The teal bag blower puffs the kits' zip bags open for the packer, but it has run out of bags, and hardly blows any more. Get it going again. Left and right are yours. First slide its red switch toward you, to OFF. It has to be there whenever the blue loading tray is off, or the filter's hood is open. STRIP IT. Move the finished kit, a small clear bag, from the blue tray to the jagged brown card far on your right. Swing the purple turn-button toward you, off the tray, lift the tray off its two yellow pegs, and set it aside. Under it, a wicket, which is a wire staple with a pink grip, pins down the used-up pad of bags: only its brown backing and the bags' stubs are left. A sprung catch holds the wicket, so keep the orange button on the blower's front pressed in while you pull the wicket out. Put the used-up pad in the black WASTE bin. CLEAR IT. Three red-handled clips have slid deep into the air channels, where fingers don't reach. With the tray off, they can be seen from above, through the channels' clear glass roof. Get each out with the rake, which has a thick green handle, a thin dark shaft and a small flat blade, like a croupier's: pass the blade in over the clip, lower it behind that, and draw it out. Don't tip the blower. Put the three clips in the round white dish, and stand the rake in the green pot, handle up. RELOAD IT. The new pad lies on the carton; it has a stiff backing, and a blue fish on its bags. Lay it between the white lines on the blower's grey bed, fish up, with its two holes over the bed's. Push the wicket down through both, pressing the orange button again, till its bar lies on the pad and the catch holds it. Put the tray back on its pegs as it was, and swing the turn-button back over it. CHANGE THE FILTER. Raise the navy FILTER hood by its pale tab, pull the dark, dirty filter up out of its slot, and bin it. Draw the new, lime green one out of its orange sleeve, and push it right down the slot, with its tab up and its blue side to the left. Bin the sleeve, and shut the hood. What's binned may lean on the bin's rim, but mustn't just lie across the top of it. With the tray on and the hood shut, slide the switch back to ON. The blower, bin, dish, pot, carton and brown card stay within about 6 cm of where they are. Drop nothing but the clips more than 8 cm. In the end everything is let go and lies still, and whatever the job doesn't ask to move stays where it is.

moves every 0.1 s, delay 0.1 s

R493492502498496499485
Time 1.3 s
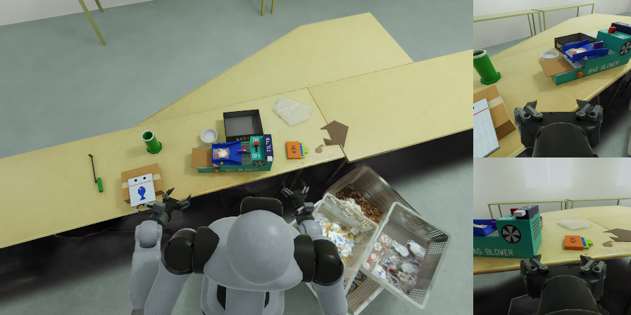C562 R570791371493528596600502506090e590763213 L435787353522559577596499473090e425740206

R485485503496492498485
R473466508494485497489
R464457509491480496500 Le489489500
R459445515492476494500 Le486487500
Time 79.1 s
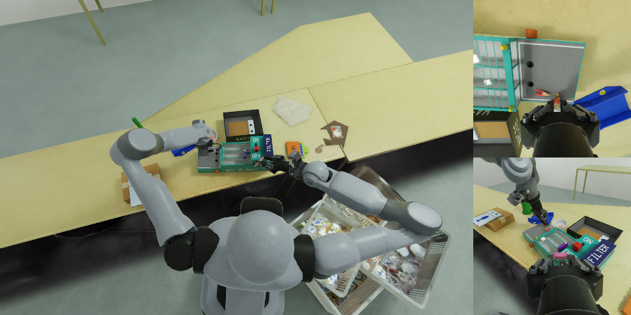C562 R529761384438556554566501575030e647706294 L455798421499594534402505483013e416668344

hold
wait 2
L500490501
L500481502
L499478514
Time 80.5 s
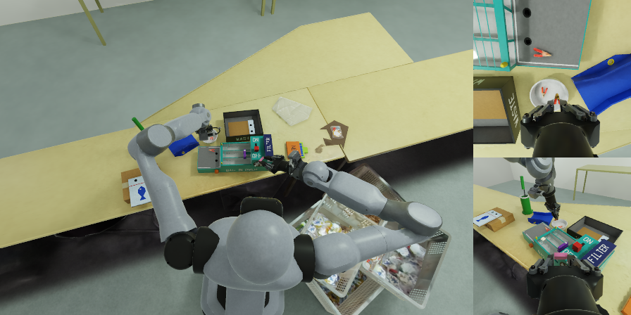C562 R529761384438556554566501575030e647706294 L453801443499594534402505483013e426677353

L500525501
L499513501
L499504501
L499500503500500500514
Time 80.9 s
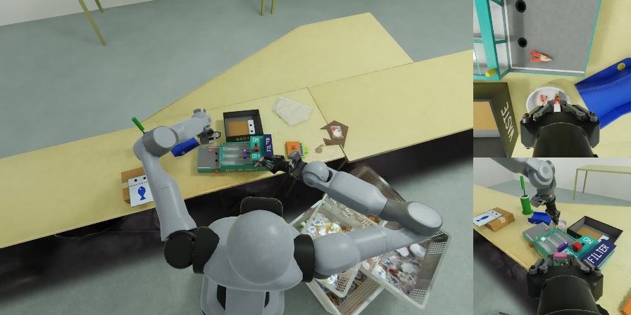C562 R529761384438556554566501575030e647706294 L454808443499594534402505483013e428682355

L500500502500500500511
L500500500500500500507
hold
hold
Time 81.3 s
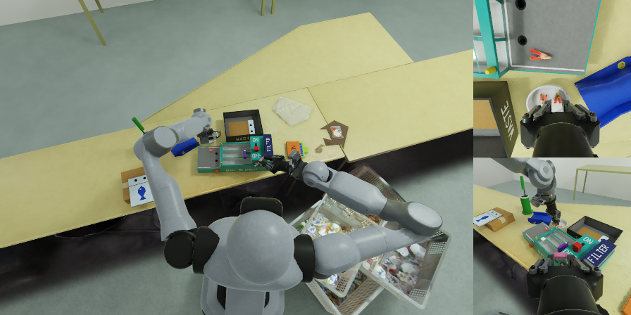C562 R529761384438556554566501575030e647706294 L454808443499594534402505483023e428681354

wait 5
L499489500
L500479499
L501465497499496499500
L503459493498493498500
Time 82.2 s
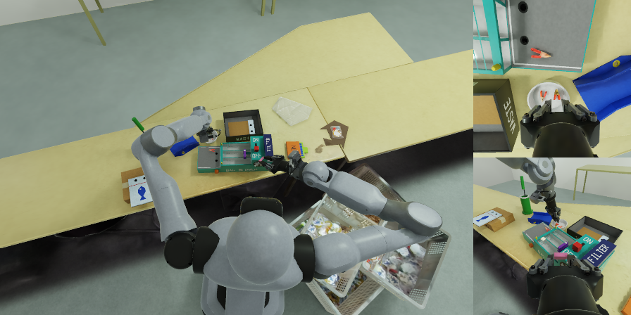C562 R529761384438556554566501575030e647706294 L453801442498595533402505480023e426678353

L507465489495483494506
L508476482492474490506
L507486481491471490500
L506491481491470490500
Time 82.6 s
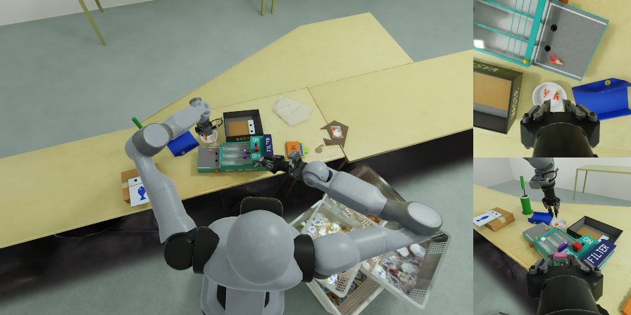C562 R529761384438556554566501575030e647706294 L455791435499597524413511453028e424673351

L508495481491470490500
L507497480491470490500
L507498480491470489500
L507498479490470489500
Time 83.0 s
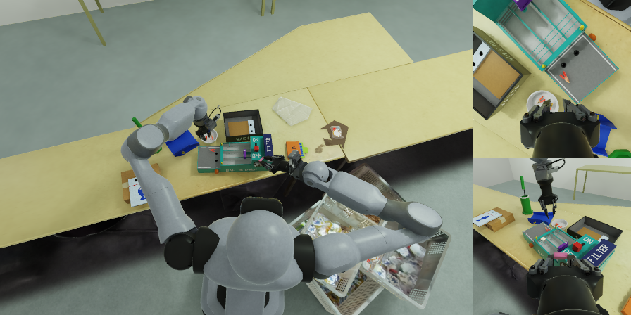C562 R529761384438556554566501575030e647706294 L459789426508599511450513415028e419674348

L507498478490470490500
L508498478490470490500
L507499481492476491500
L505499486494482493500
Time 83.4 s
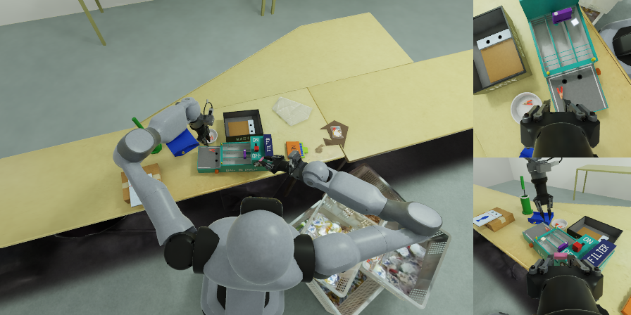C562 R529761384438556554566501575030e647706294 L462788417519598503491505401028e413676345

L504499492497491496500
L503500498
L503500499
hold
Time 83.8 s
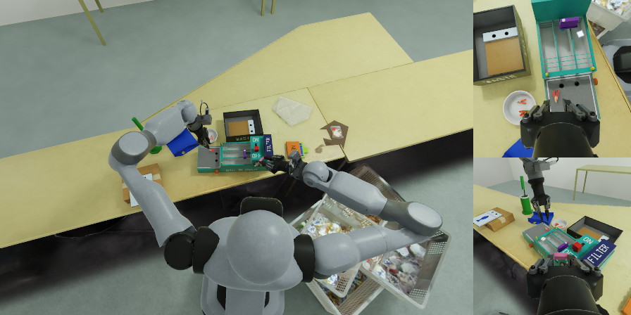C562 R529761384438556554566501575030e647706294 L463788415522598502499503400028e410677344

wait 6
L504512500
L508524500
L508529498
L507525499
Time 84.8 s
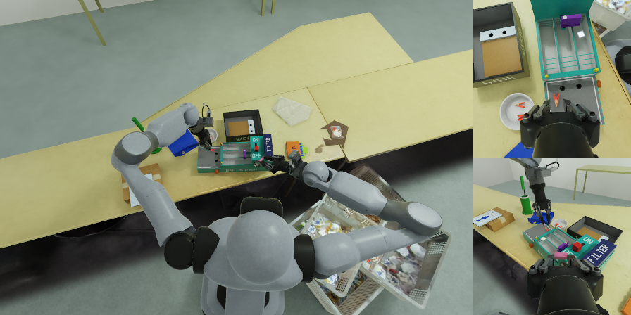C562 R529761384438556554566501575030e647706294 L465795415522597502500503400028e411680345

L504513500
L502504500
L501501501500501499494
L501501501500501499494
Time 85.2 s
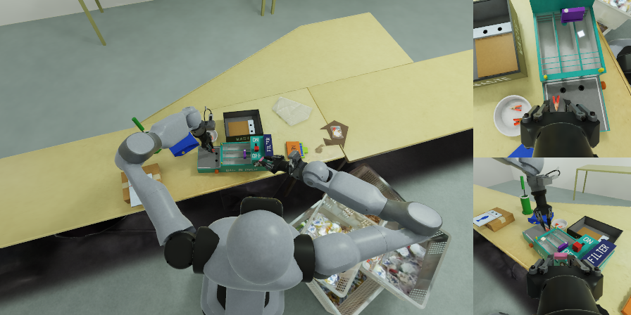C562 R529761384438556554566501575030e647706294 L466798415523597502499503400028e412682347

L500500500500500500487
L500500499500500500487
L500500499500501500488
L500500500500500500491
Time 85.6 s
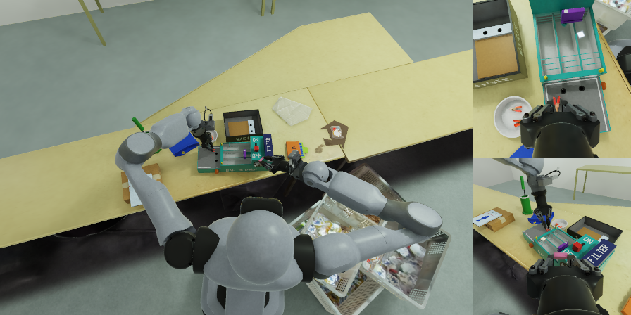C562 R529761384438556554566501575030e647706294 L466799415523597502499503400014e412682347

L499500501500500500492
L499500501500500500495
L500500500500500500495
L500500499500500500504
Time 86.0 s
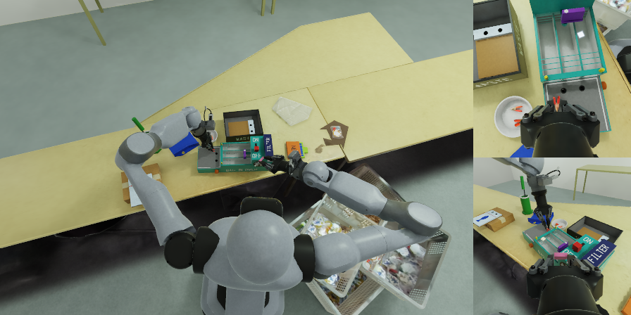C562 R529761384438556554566501575030e647706294 L466798415523597502499503400014e412682347

hold
hold
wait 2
L499489502
L499477503
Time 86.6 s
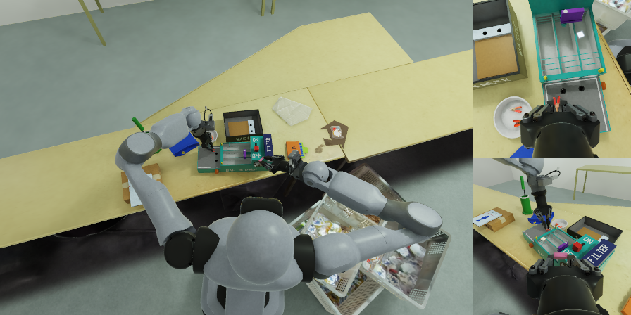C562 R529761384438556554566501575030e647706294 L466798415523597502499502400014e412682347

L497477519501493498500
L494484533501487496500
L487492551501481494500
L485496563501477493500
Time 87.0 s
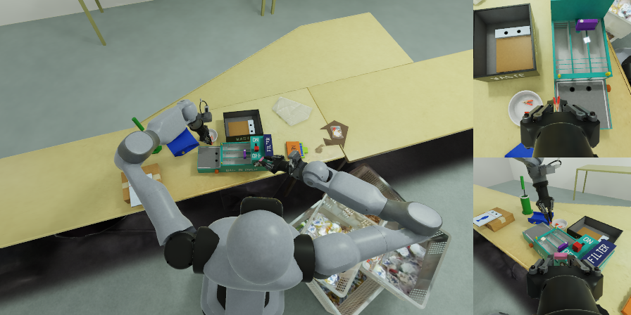C562 R529761384438556554566501575030e647706294 L464791424526596506512503401014e413682347

L484506559501478494500
L486514550501481494500
L492527529501489497500
L495536514501495499500
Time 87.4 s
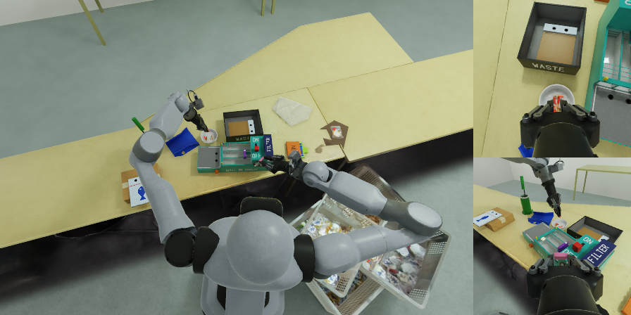C562 R529761384438556554566501575030e647706294 L458794445532594515539502408014e420693353

L501535504
L500530501
L501515501
L502505501
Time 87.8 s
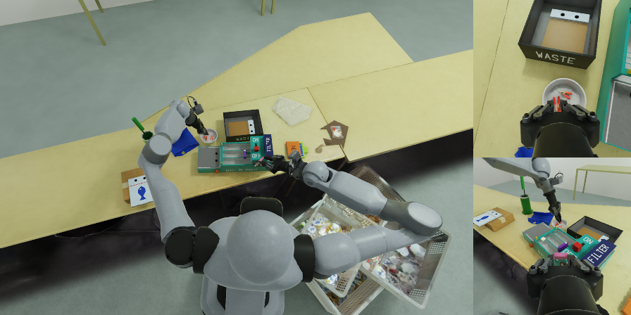C562 R529761384438556554566501575030e647706294 L457807446531594516541502409014e423702355

L503499502500500499514
L503500500500500499511
L503500500500500500508
L503500500
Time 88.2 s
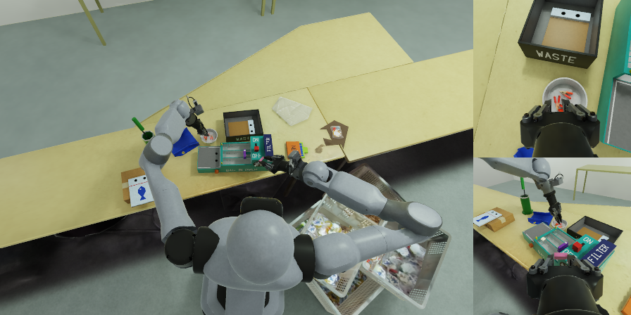C562 R529761384438556554566501575030e647706294 L457807447532593516541502409024e424702355

hold
hold
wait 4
L499489500
L499478499
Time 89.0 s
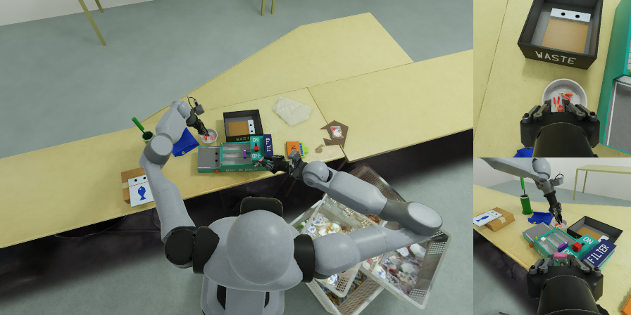C562 R529761384438556554566501575030e647706294 L458806447532594516541501409024e423700354

L497458500
L496447498
L488450489500495500500
L481459479500490500500
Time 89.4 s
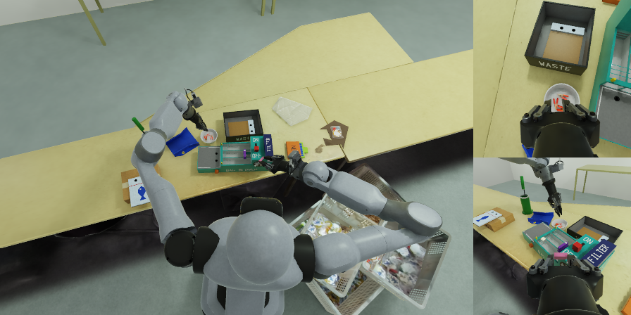C562 R529761384438556554566501575030e647706294 L456788445531594517545502411024e415691349

L471476463499485500516
L467487453498482500516
L465495445497481500511
L466495446498480500500e457482447
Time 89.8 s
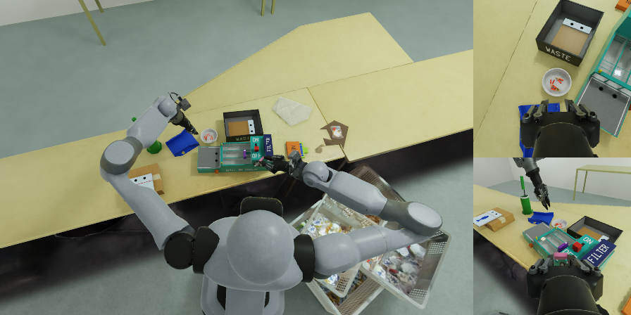C562 R529761384438556554566501575030e647706294 L441781429524594523568501426040e397681332

L466496447499480500500e474463452
L460499447498480501500
L454503447497479501500
L454505448497478501500e488472455
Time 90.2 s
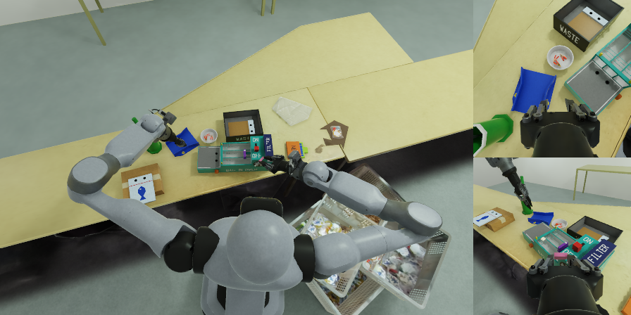C562 R529761384438556554566501575030e647706294 L428780412517595528585500448040e387672314

L454506450497477501500e490478456
L453506452498477501500
L454509454498477501500
L456510455498476500500e497487464
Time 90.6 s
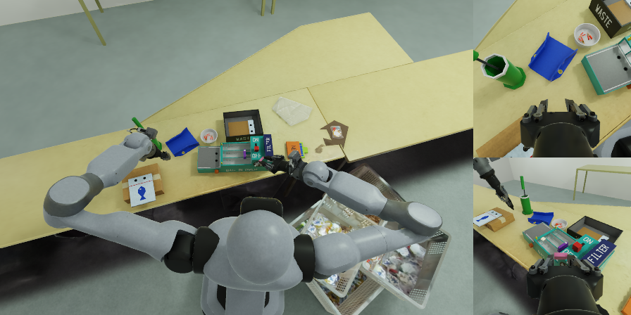C562 R529761384438556554566501575030e647706294 L407782391504596529599501484040e383663295

L454511457498476500500e507473476
L448513457497476502500
L451514460497478501500
L456513463498479501500e513477497
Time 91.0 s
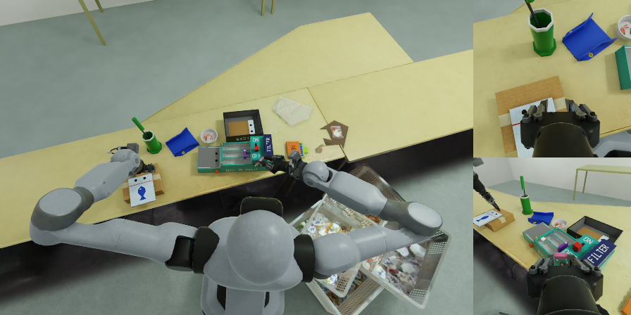C562 R529761384438556554566501575030e647706294 L391786376495596526599501514040e384657286

L466509473499484501500e514479504
L475508477498490501500
L488506487498495500500
L495502496
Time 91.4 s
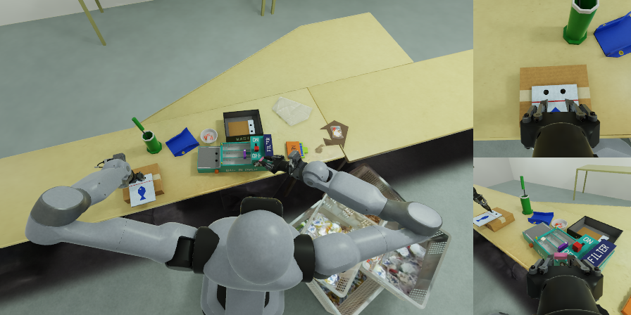C562 R529761384438556554566501575030e647706294 L379789366490597523594502534040e387651286

hold
hold
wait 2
L500504504
L499507510
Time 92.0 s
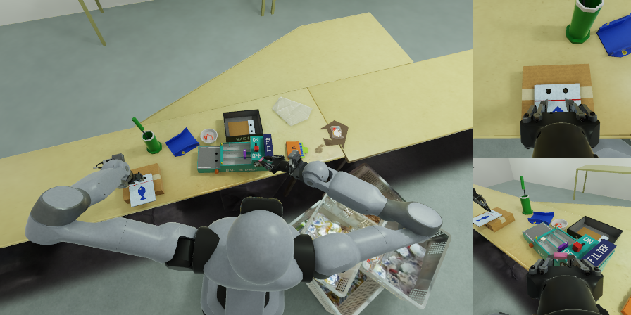C562 R529761384438556554566501575030e647706294 L378790367489597523594502534040e387652287

L498508513
L497507514e501504516
L498508509e504499517
L498508505
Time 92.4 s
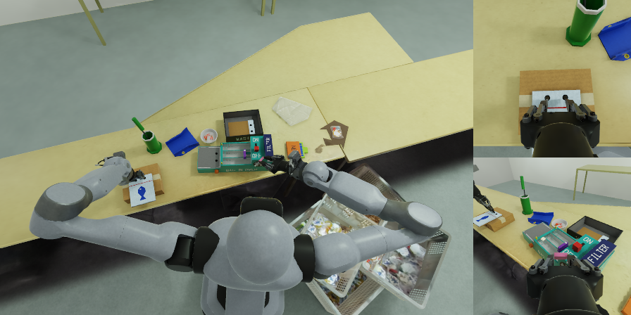C562 R529761384438556554566501575030e647706294 L377793372490597523594502534040e386655290

L499508502
L499508503
L499505502e502500507
L500502501e504497506
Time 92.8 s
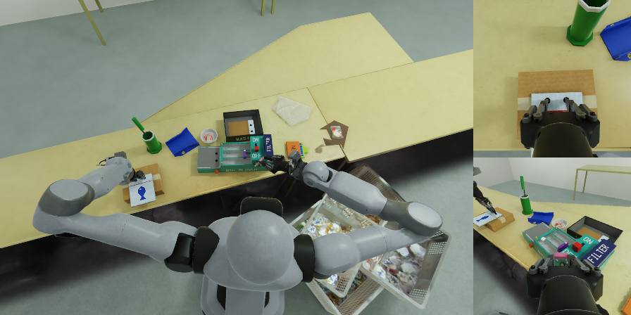C562 R529761384438556554566501575030e647706294 L377796372490597523594502534040e386656293

L500501500500500501460
L500501500501500500460
L500501500500500500461
L500500499500500500461
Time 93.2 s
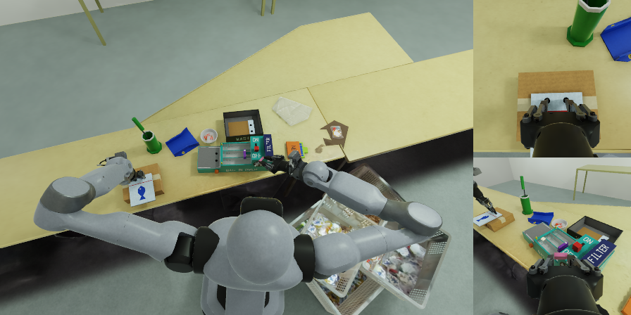C562 R529761384438556554566501575030e647706294 L377796373489597523594502534039e387655294

L500500499500500500461
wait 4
L500489500
L500478500
L510476506501506500490
L520481509501512500490e515481505
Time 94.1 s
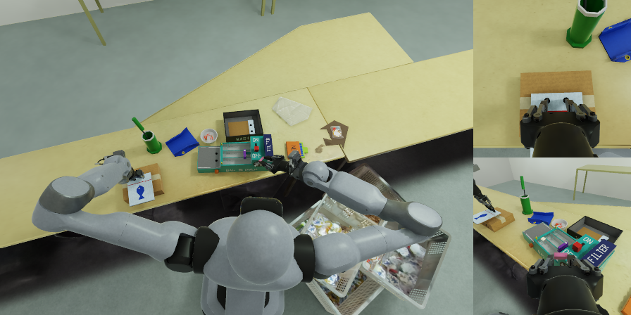C562 R529761384438556554566501575030e647706294 L378791372490597523594502533039e389652294

L538490514501521500490e514486514
L549496520501529501490
L561500521500533500490
L564499524500534500490
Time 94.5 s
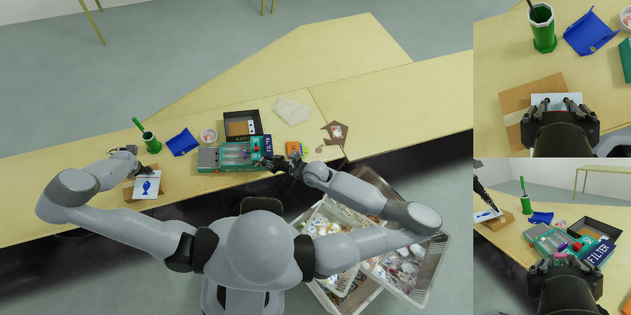C562 R529761384438556554566501575030e647706294 L396788379499597526600503493039e394648300

L566499525500535499490e516499533
L565499525500536499490e520499538
L562499525501536500490
L563499526501535500490
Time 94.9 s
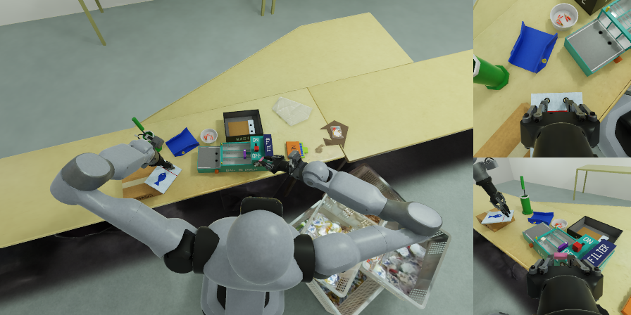C562 R529761384438556554566501575030e647706294 L422787387513597522583502444039e400648313

L564499526500535500490
L565499526501535500490
L564500526501535500490e528513539
L564500525501535500490e530517538
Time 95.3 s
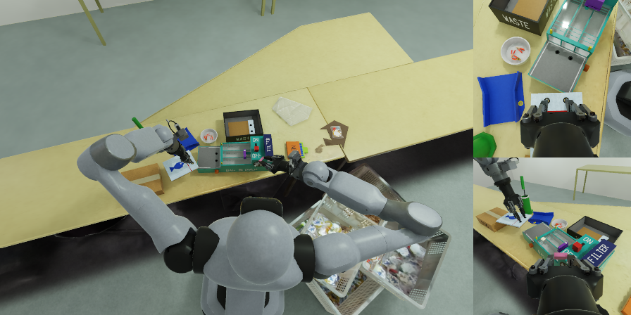C562 R529761384438556554566501575030e647706294 L446788396521597512543502410039e412651329

L561504525501530499490
L557509521501525499490
L540515513501514500490
L528518507501505500490
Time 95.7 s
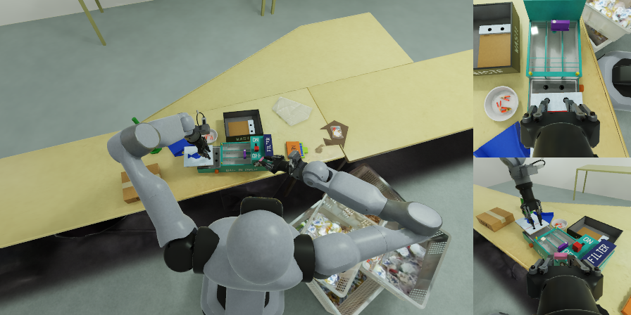C562 R529761384438556554566501575030e647706294 L467791404525597505510502401039e423656342

L514511503e503511508
L506503502e497506503
L502498503
L502499502
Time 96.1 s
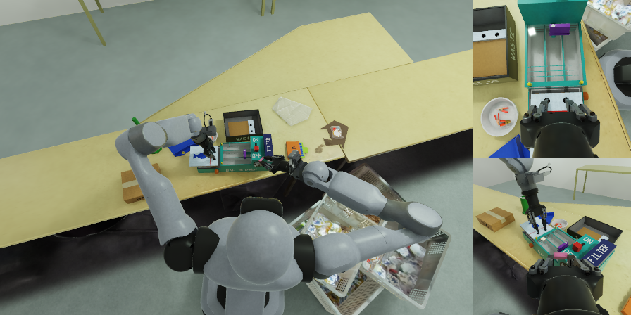C562 R529761384438556554566501575030e647706294 L470794405525597505509503400039e425659345

L502499502
L502499502
hold
hold
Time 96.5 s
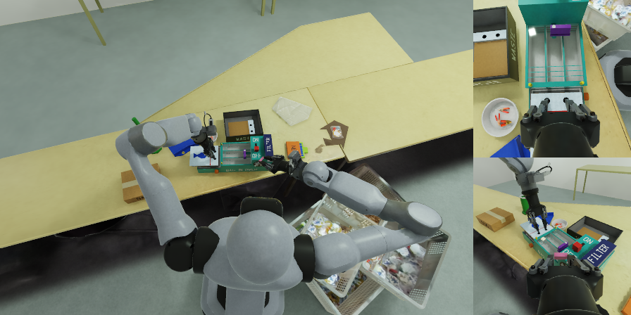C562 R529761384438556554566501575030e647706294 L470794405525597505509503400039e425660345

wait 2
L503502499
L506505498
L505507498
L503507498
L501504499
hold
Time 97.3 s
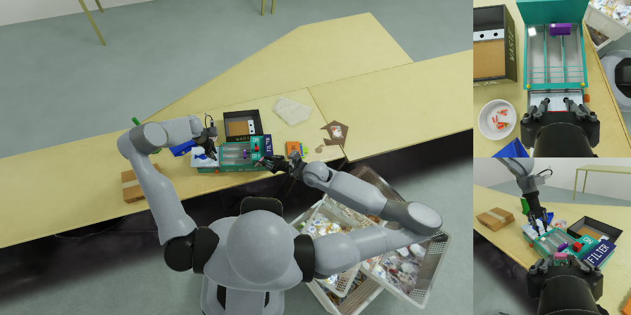C562 R529761384438556554566501575030e647706294 L471796405525597505509503400039e425661346

L502500501500500499514
L502500501
hold
L501500499500500500493
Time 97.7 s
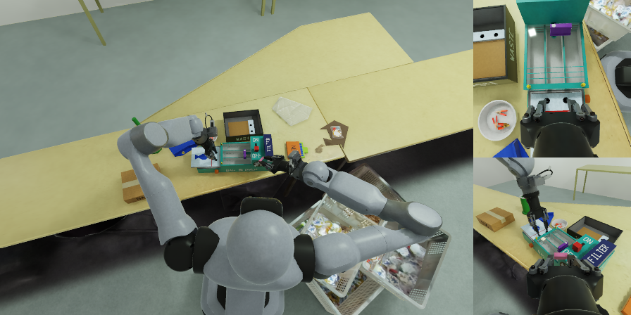C562 R529761384438556554566501575030e647706294 L471796405526597505509503400049e425661346

L500500499500500500491
L500500499500500500493
hold
hold
